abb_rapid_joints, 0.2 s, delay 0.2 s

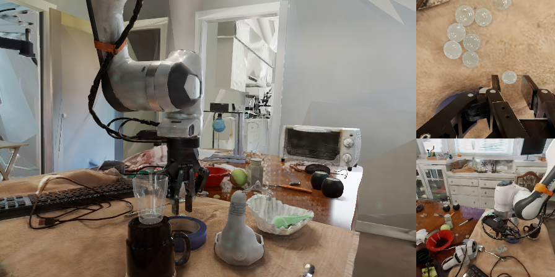R joints -12 27 21 -127 -22 150 127, 538 107 39, 0 0 -100, 99 -17 0, 27. Camera 159 -368 262, 69 72 -10, 73 -69 4
MoveAbsJ [-11.8,26.9,21.3,-126.7,-22.5,150.3,126.6], vmax, fine, tool0;
g_MoveTo 27.0;

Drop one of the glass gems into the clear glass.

MoveAbsJ [-10.9,29.3,20.2,-125.6,-23.6,151.6,127.5], vmax, fine, tool0;
g_MoveTo 27.9;
